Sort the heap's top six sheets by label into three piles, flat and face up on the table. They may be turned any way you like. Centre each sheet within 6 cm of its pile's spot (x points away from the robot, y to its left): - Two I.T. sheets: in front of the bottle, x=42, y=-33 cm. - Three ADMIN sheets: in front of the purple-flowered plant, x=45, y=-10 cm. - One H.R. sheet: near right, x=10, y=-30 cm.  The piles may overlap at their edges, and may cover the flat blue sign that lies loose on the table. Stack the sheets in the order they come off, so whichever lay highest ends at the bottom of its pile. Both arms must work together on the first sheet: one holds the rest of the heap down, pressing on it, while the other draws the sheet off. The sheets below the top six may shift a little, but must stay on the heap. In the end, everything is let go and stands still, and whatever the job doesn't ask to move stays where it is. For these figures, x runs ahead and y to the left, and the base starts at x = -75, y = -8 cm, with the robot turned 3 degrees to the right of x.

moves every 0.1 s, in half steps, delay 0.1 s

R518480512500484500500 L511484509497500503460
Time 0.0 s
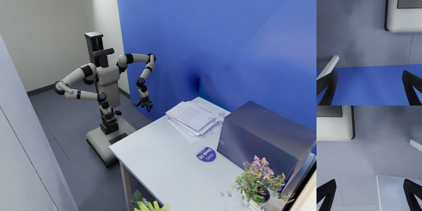C534 R401763561499600501565502424089e327674565 L470761617499600498438501579081e479671695

R537460525500468500500 L521470522495498506460
R550446531498458499500 L532462531495496506460
R553444536500456497500e528458500 L532462531495496506460
R549446538500458497500e530456501 L531460528495498506460e460440537
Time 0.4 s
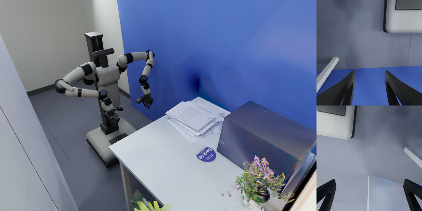C534 R409755567499600501581501441089e329670565 L475755620494600495438500578026e475665700

R548444529498460499500 L531458528495498506474e457442534
R548446526497460500500 L538456526495496503494
R548448529497460500500 L537456525495496503500
R554444526497460497500e534466499 L530462530496498507500
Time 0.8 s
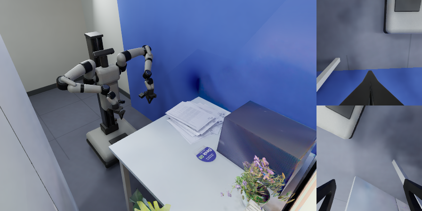C534 R419743574499600501595501469089e335663565 L480746625489599489437501578000e467656708

R553444527498458499500e534464502 L530462532496498507500
R548444529498458499500 L533460532495496506500
R546448532500460500500 L530460532494496508500
R547448531500460500500 L532460531496496507500
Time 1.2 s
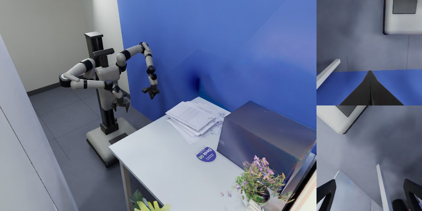C534 R428733579499600500600501497089e342658564 L486738630484597484436502577000e461651713

R549448532498460499500e541476500 L530462532496496507500
R547450534498460499500e544472503 L528460528496498507500
R549446532498460499500 L529462531496498507500
R547446534500460500500 L530460530495498506500
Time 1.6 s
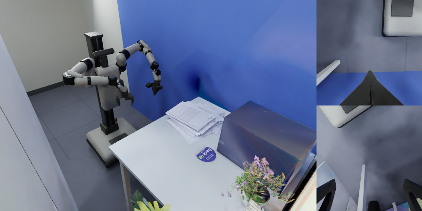C534 R436724585499600500598501522089e348656564 L491731634480596481436501577000e457649716

R547448534500460500500 L529462531495496509500
R547450534500458500500e553480507 L530462530495496509500
R549450535500458500500e557474513 L528462528496498507500
R549446535498460499500 L527462530496498507500
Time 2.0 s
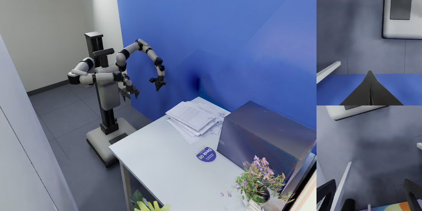C534 R445714590500600500588500548089e358654564 L497723639475594477435501576000e455647717

R548446539498458499500 L527460530495498509500
R548448536500460500500 L527462530495498509500
R548452536500460500500e564474526 L527462530495498506500
R529472524500476500500e538472526 L515478520
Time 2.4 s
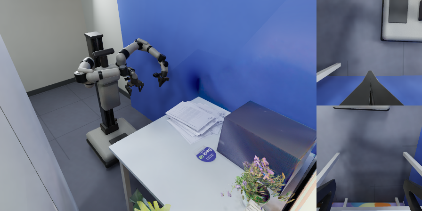C534 R454704596500600500571500571089e368652566 L502715644470591472434501575000e453646718

R511488512498492499500 L505492509
R501500508 L497500503
R501502506 L496502502
R501502506 L496502502
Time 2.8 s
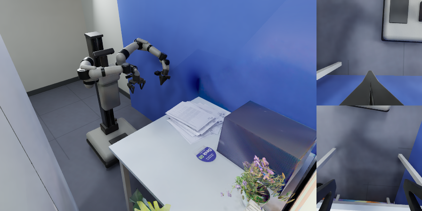C534 R456701597500600498568501573089e372649568 L504714645470591471433502574000e453646718

R501502506 L497500503
R499502504 L497500503
R499502504
hold
hold
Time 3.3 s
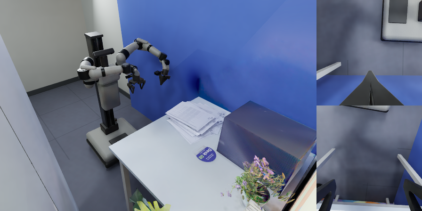C534 R456702598501600499568501573089e372649568 L504714645470591472433501574000e453646718

hold
B505501501
B510502501
B515502500
B518503500
B519504500
B519504500
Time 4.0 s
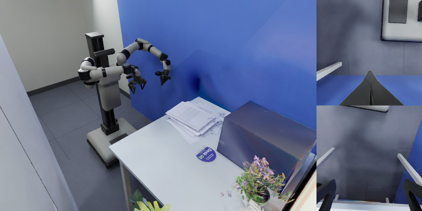C534 R459702595500600499568501573089e375649565 L507714642470591472433501574000e456646715

B519504500
B519504500
B520504500
B520504500
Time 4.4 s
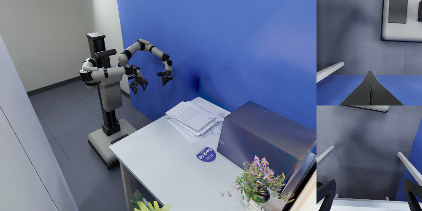C534 R463702591500600499568501573089e379649562 L511714639470591472433501574000e460646712

B520504500
B520504500
B519504500
B519504500
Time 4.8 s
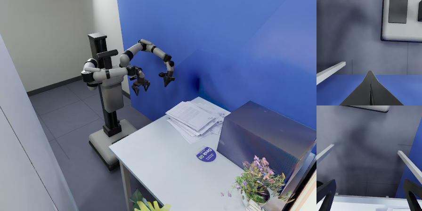C534 R466702588500600499568501573089e382649559 L514714636470591472433501574000e463646709

B519504500
B519504500
B519504500
B520504500
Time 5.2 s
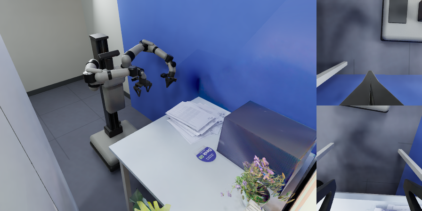C534 R470702585500600499568501573089e386649556 L518714633470591472433501574000e467646706

B520504500
B520504500
B520504500
B519504500
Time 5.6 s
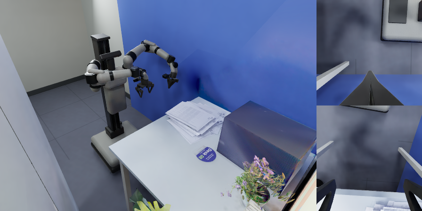C534 R474702582500600499568501573089e390649552 L522714629470591472433501574000e471646702

B519504500
B519504500
B519504500
B519504500
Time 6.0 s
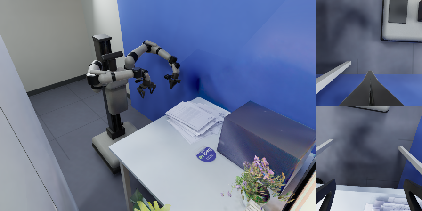C534 R477702579500600499568501573089e393649549 L525714626470591472433501574000e474646699

B520504500
B520504500
B520504500
B520504500
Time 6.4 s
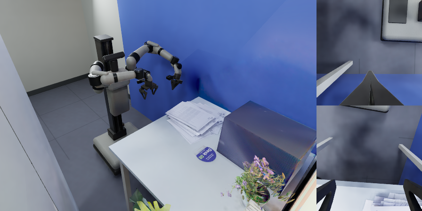C534 R481702576500600499568501573089e397649546 L529714623470591472433501574000e478646696

B519504500
B519504500
B519504500
B519504500
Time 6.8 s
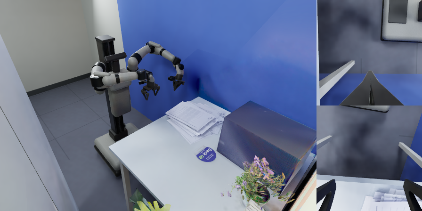C534 R485702572500600499568501573089e401649543 L533714620470591472433501574000e482646693

B519504500
B519504500
B520504500
B520504500
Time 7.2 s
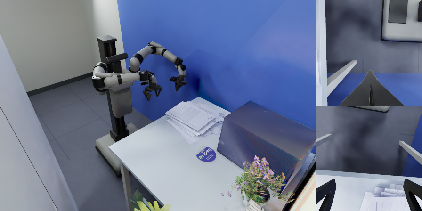C534 R489702569500600499568501573089e405649540 L536714617470591472433501574000e486646690

B520504500
B520504500
B519504500
B519504500
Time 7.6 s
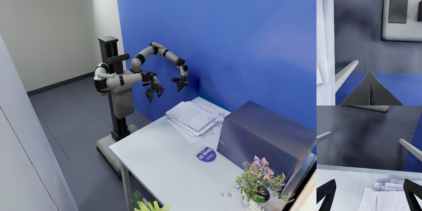C534 R492702566500600499568501573089e408649536 L540714613470591472433501574000e489646686

B519504500
B519504500
B519504500
B520504500
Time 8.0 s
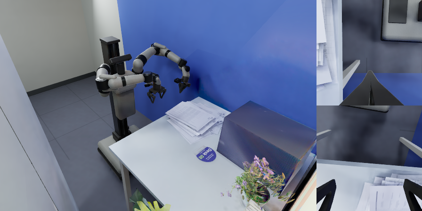C534 R497702562500600499568501573089e413649533 L544714610470591472433501574000e494646683

B520504500
B520504500
B520504500
B519504500
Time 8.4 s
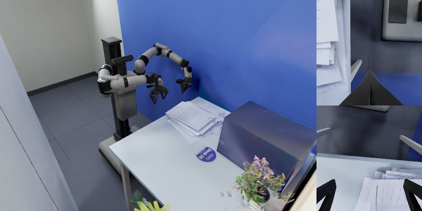C534 R500702559500600499568501573089e416649530 L548714607470591472433501574000e497646680

B519504500
B519504500
B519504500
B519504500
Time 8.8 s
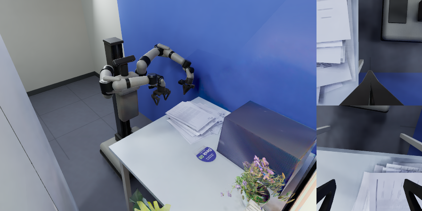C534 R504702556500600499568501573089e420649527 L552714604470591472433501574000e501646677

B519504500
B520504500
B520504500
B520504500
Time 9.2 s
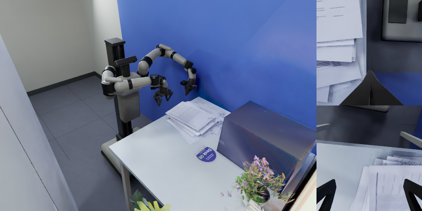C534 R508702552500600499568501573089e424649523 L556714600470591472433501574000e505646673

B520504500
B519504500
B519504500
B519504500
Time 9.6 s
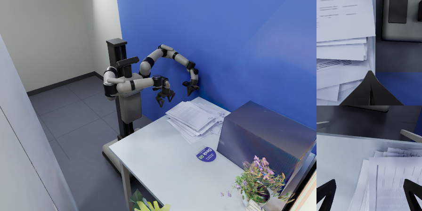C534 R512702549500600499568501573089e428649520 L560714597470591472433501574000e509646670

B519504500
B520504500
B520504500
B520504500
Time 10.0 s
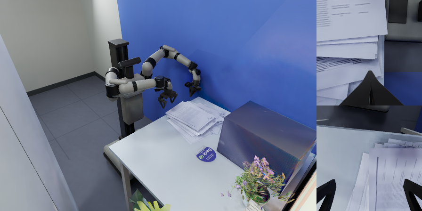C534 R515702546500600499568501573089e431649517 L563714594470591472433501574000e512646667

B519504500
B519504500
B519504500
B519504500
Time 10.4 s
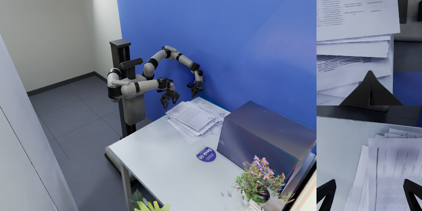C534 R519702543500600499568501573089e435649514 L567714591470591472433501574000e516646664

B520504500
B520504500
B520504500
B519504500
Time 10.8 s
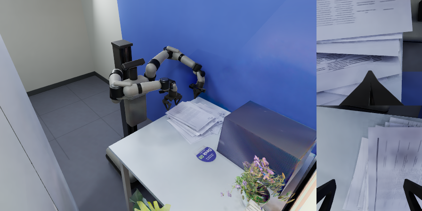C534 R523702540500600499568501573089e438649510 L570714587470591472433501574000e519646660

B519504500
B519504500
B519504500
B520504500
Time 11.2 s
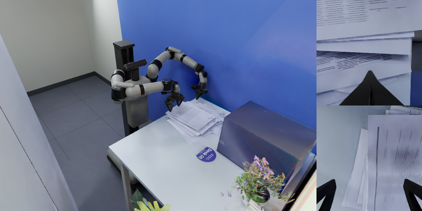C534 R526702537500600499568501573089e442649507 L574714584470591472433501574000e523646657

B520504500
B520504500
B520504500
B519504500
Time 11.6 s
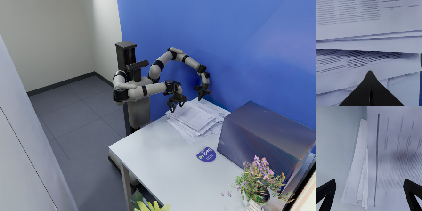C534 R530702533500600499568501573089e446649504 L578714581470591472433501574000e527646654

B519504500
B519504500
B519504500
B519504500
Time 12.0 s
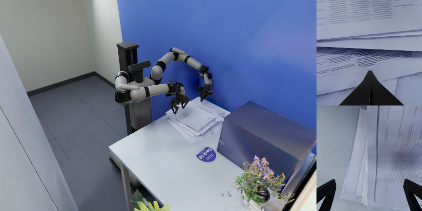C534 R534702530500600499568501573089e450649500 L582714577470591472433501574000e531646650

B519504500
B520504500
B520504500
B520504500
